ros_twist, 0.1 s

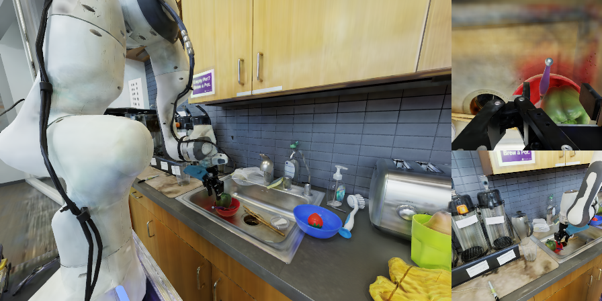R 443 135 8, 15 -1 -99, 7 100 1, 57. Camera -32 -372 367, 73 66 -19, 66 -75 -2

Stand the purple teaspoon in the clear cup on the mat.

twist: {linear: {x: 0.000, y: 0.000, z: 0.000}, angular: {x: 0.00, y: 0.00, z: 0.00}}
gripper: {position: 0.056}
